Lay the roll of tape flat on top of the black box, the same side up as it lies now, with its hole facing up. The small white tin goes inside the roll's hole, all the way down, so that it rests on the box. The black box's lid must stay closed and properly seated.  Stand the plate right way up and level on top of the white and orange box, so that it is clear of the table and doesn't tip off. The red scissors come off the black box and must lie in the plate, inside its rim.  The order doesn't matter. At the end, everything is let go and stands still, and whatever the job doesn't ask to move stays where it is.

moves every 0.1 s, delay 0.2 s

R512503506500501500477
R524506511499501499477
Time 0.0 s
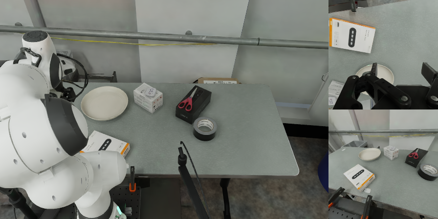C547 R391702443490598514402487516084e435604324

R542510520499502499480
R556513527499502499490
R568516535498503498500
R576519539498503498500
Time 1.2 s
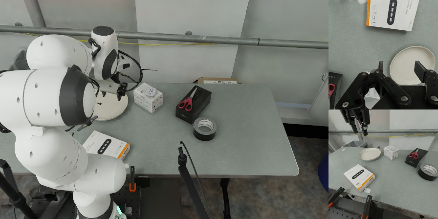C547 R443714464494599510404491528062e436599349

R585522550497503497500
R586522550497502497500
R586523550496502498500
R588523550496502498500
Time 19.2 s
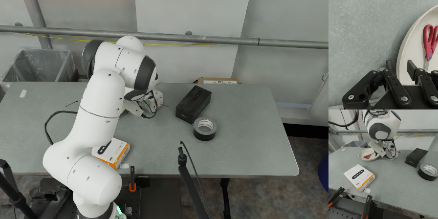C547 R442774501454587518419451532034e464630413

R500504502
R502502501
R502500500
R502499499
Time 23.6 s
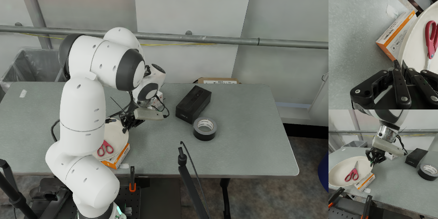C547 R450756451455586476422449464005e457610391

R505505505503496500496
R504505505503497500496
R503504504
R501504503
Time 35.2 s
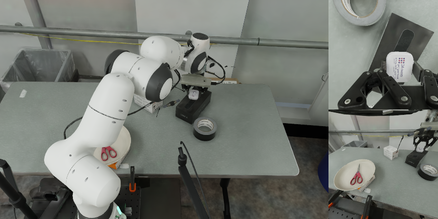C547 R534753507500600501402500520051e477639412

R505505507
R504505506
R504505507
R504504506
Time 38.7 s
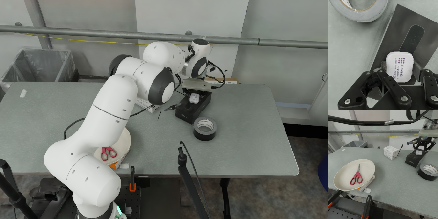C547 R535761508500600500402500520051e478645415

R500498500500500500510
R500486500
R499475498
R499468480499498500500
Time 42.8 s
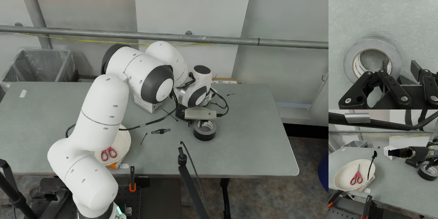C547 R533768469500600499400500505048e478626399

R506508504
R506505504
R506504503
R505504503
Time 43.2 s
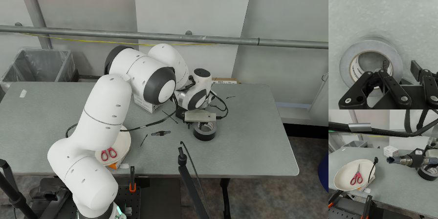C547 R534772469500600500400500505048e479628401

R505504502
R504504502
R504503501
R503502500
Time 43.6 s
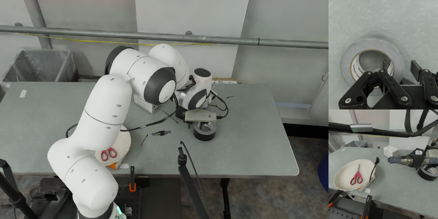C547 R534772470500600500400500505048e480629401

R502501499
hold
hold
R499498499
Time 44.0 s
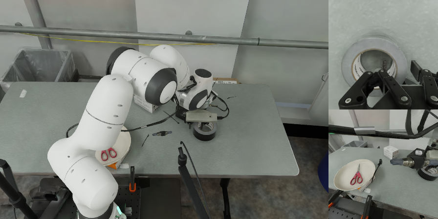C547 R535773470500600500400500505048e480630401

R499498499
R499499499
R499499499
R499499499
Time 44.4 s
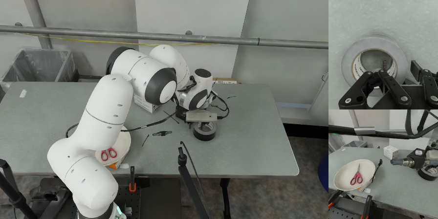C547 R535773470500600500400500505048e480630402

R499499499
R499499499
R499499499500500500460
R499499499500500500460
R499499499500501500460
R499499499500501500464
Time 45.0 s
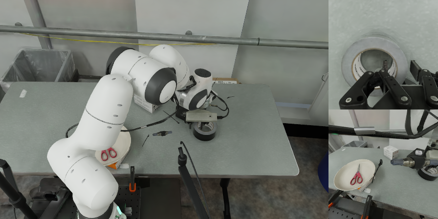C547 R535773470500600499400500504041e480630402

R499499499500501500473
R499499499500501500478
R499499499500501500478
R499499499500501500478
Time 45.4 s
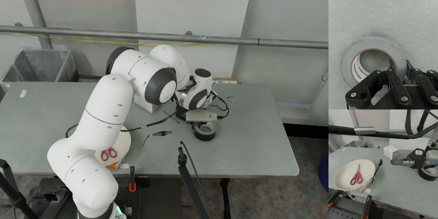C547 R535773470500600499400500504023e480630402

R499499499
R499499499
R499499499
R499499499
R499489499
R499479499
R499462499
R500448500
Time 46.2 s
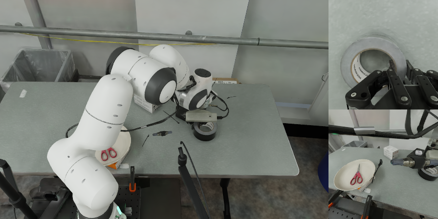C547 R535773470500600499400500505023e480629401

R500432500
R499421500
R492426518
R486436535
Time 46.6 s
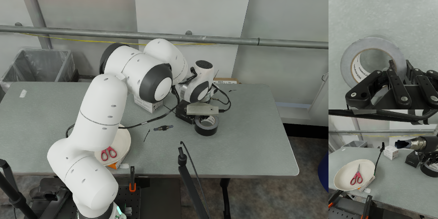C547 R536760470501600498400501505023e476624398

R478459559
R475479578
R477496584
R483507584
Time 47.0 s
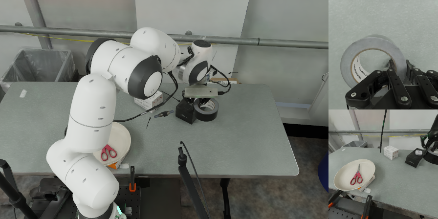C547 R532741478502600498400502505023e470618395

R491516574
R497520565
R502523549
R505523537
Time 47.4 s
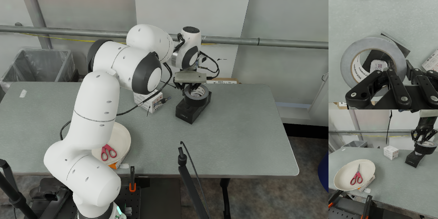C547 R523740498501600499400501505023e469624404

R507517525
R508510518
R507504514
R506500512
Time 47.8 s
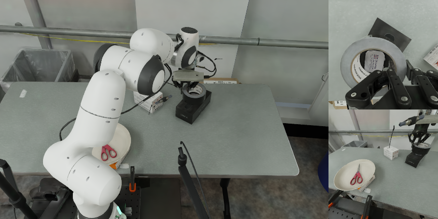C547 R522746506500600498400500505023e471631410

R506499511
R505500510
R504501509
R502502507
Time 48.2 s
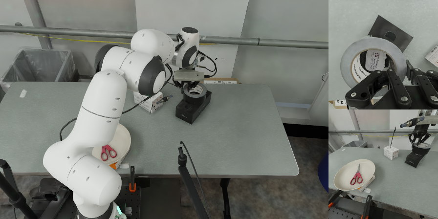C547 R523746507501600499400501505023e471632411

R501502504
R501501502
hold
hold
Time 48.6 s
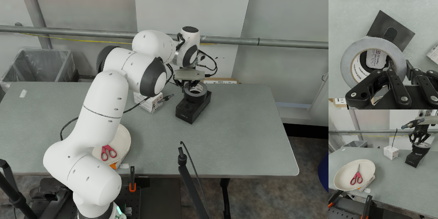C547 R524747509501600499400501505023e472634412

R499499498
R499499498
R498499498
R499499498
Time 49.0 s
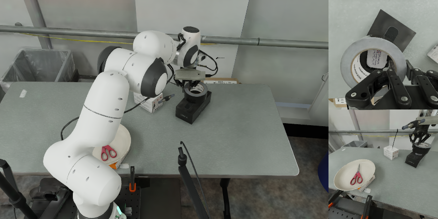C547 R524747509500600499400500505023e472635412

R499499498
R499499498
R499499498
R500503500
R501506502
R501510502
R501514502
R501517502
R500518501
R501517501
R501515502
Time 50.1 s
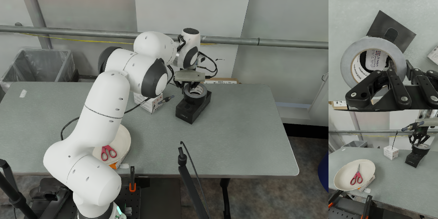C547 R523750509500600498400500505023e473636412

R501511503
R502508503
R502505504
R502504504
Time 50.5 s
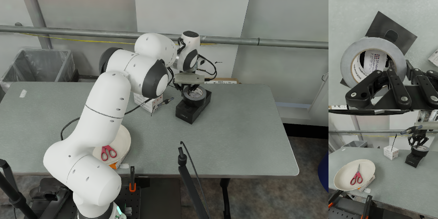C547 R523753508499600498400499505023e473637413

R502504504
R502504504
R502504503
R502503502
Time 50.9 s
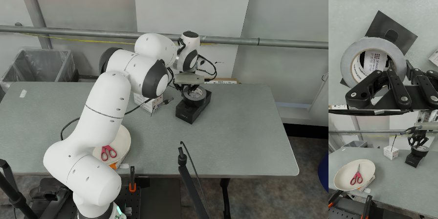C547 R523753508500600498400500505023e473637413

R501502501
hold
R501501500500500499522
R501500500500500499522
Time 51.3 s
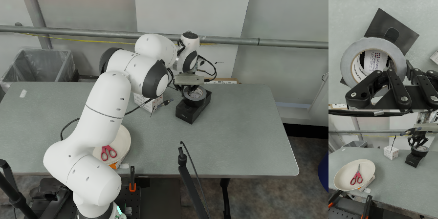C547 R523754509500600499400500505023e473637413

R501500500500500500522
R500500498500500500515
R500491498499500500506
R499481498
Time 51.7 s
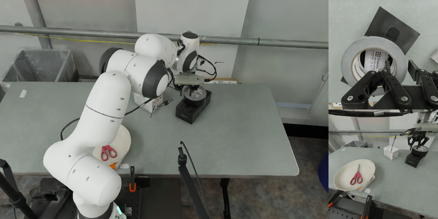C547 R524754509501600500400501505042e473637413

R498465498
R498451498
R497445496
R496444495
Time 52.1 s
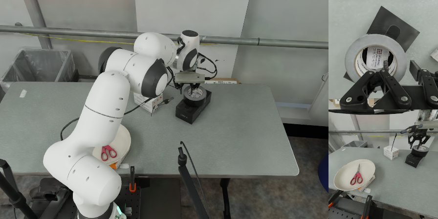C547 R524750510502600501400502505045e472635412

R496454494
R495464494
R495479495498500503500
R495490495498500503500
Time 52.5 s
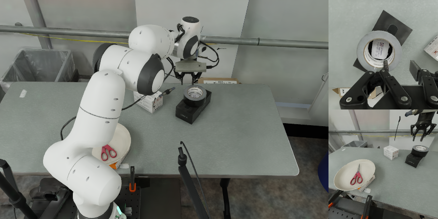C547 R525734510503600501400503505045e470630409

R495497496498500503500
R495499497499500503500
R495499497499500503500
R495499497499500503500
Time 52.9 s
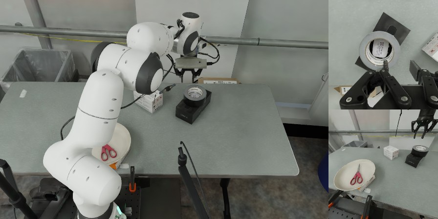C547 R525731510503600501400503505045e469628408

R496499498
R496498499
R498498500
R499498501
hold
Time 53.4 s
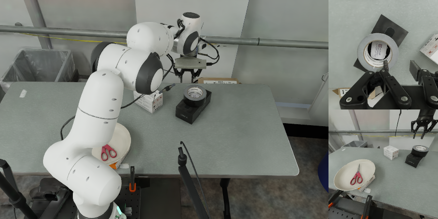C547 R524731509501600499400501505045e469628408

hold
hold
hold
hold
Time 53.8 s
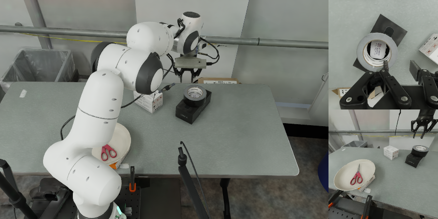C547 R523730509501600500400501505045e469628408

hold
hold
hold
hold
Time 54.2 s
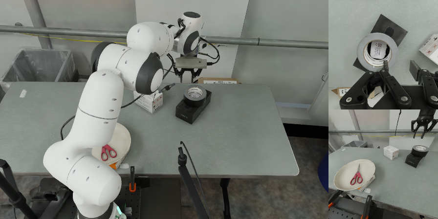C547 R524730509500600500400500505045e470628408

hold
hold
hold
hold
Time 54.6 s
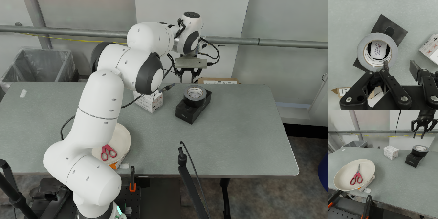C547 R524730509500600500400500505045e470628408

hold
hold
hold
hold
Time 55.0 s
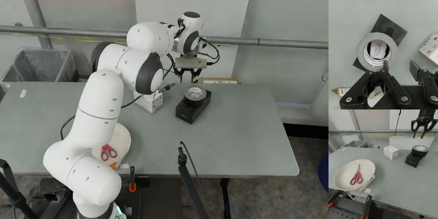C547 R523730509500600500400500505045e470628408

hold
hold
hold
hold
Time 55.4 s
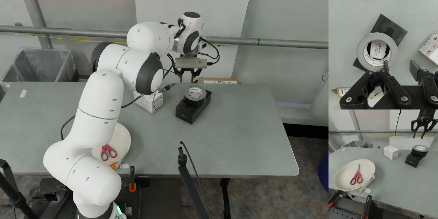C547 R524730509500600500400500505045e470628408

done
